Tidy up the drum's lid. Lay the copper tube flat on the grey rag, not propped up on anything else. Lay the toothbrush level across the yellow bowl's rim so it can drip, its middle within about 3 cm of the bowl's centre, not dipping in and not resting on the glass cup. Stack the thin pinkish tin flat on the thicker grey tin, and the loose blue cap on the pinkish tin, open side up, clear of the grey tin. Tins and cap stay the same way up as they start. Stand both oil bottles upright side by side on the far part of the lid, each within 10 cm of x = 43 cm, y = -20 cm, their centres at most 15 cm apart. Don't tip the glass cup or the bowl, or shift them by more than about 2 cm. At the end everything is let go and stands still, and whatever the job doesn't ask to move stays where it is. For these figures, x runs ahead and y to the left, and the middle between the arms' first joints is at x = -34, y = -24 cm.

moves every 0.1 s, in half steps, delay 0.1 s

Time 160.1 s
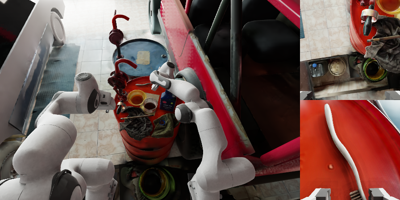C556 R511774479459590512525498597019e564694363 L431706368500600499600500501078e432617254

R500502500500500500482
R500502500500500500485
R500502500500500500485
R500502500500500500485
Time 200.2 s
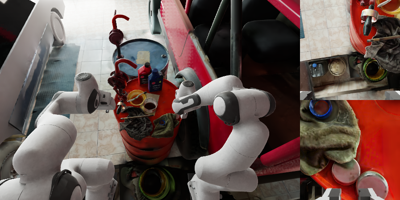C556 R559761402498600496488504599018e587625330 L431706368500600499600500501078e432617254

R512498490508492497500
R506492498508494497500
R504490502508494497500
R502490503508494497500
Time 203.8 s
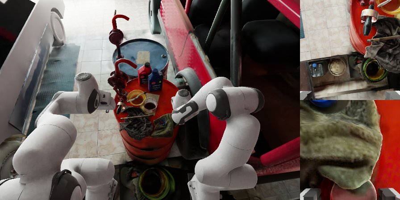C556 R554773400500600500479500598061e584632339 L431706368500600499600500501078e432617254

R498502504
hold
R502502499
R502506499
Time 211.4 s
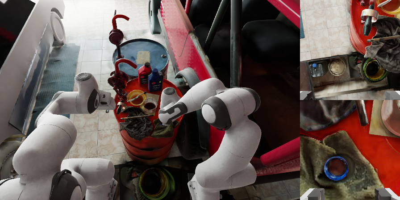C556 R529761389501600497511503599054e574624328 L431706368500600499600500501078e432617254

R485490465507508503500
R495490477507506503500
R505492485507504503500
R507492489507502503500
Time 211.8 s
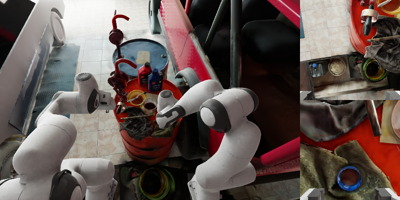C556 R527761386501600497514503599054e572624326 L431706368500600499600500501078e432617254

R507492489505502504500
R507492489505502504500
R508492490
R507492493
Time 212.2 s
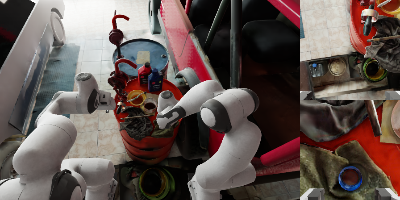C556 R527760385500600499515501599054e573623325 L431706368500600499600500501078e432617254

R505494497
hold
hold
R496502500
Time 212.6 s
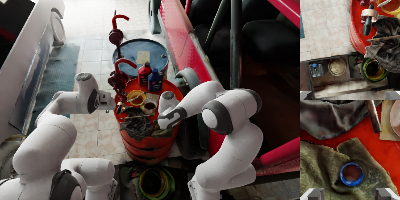C556 R528759384500600500515500599054e573622324 L431706368500600499600500501078e432617254

R496504500
R497504502
R498504501
R499504503
R499504503
R499504503
R498504501
R498504501
R497504502
R498502504
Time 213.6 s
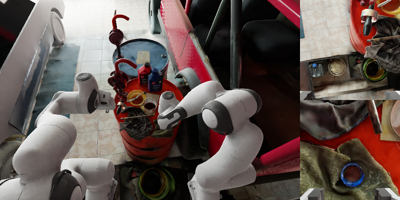C556 R528759384499600499515501599054e573622324 L431706368500600499600500501078e432617254

R498500504
R498500504
R498500504
hold
hold
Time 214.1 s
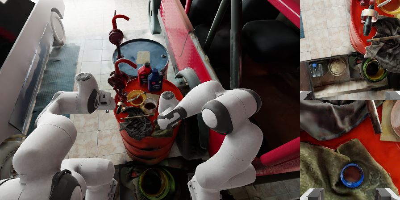C556 R527760384499600499515501599054e573622325 L431706368500600499600500501078e432617254

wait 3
R501512502
R499526503
R499546506501498497500
R499562510
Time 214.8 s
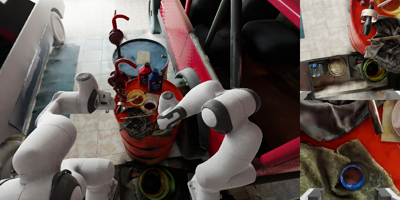C556 R527762384499600499515501599054e573624327 L431706368500600499600500501078e432617254

R499566510
R498564511
R498552511
R499540510
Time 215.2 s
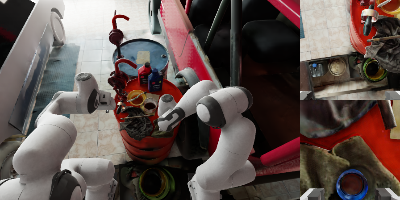C556 R527771385499600498514502599054e571628333 L431706368500600499600500501078e432617254

R500528507
R500518504
R502510503
R503506501
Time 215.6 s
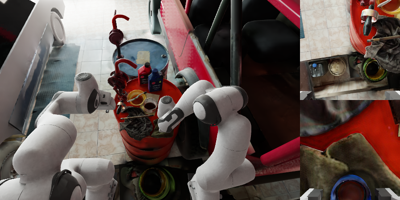C556 R527774385499600498514502599054e569631336 L431706368500600499600500501078e432617254

R504504502
R504502502
R504500502
hold
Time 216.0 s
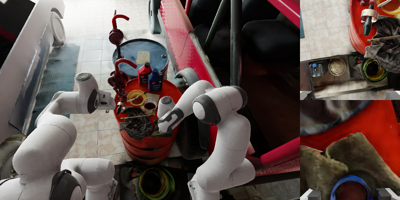C556 R527775385499600498514502599054e569631336 L431706368500600499600500501078e432617254

hold
hold
hold
hold
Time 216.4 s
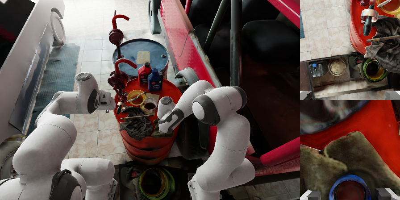C556 R527775385500600499514501599054e569631336 L431706368500600499600500501078e432617254

R500500500500500500460
R500498500500500500460
R500498500500500500461
R500498500500500500462
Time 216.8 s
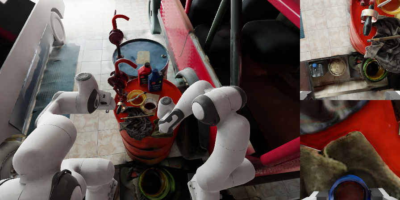C556 R527775385500600499514500599040e568631336 L431706368500600499600500501078e432617254

R500498500500500500462
R500482500
R500464500
R501446502
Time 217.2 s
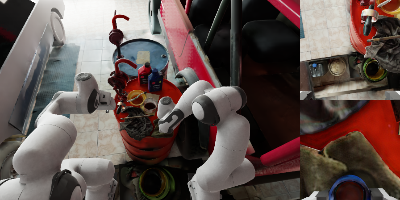C556 R527774386500600500514500599040e569631335 L431706368500600499600500501078e432617254

R502430499
R509422506
R514420515
R528430525494498499490
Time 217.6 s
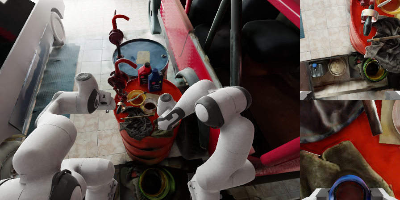C556 R526765389500600502516498599040e571627331 L431706368500600499600500501078e432617254

R536440534494498499490
R555460546493496500490
R571474552491496501490
R589490557491496501490
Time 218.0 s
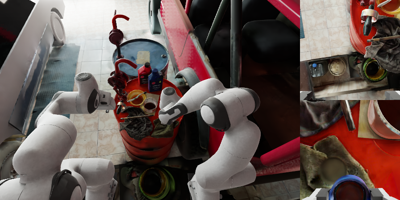C556 R533758396501600503515497599040e575624328 L431706368500600499600500501078e432617254

R599500563491498501490
R598512561491498501490
R594522559490498504490
R579532549490496504490
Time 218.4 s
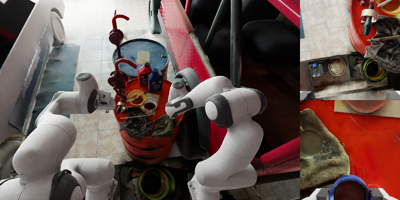C556 R549758406501600503516497599040e580625330 L431706368500600499600500501078e432617254

R567540543490496504490
R552542533492496503490
R540542529492496503490
R526540522495496503490
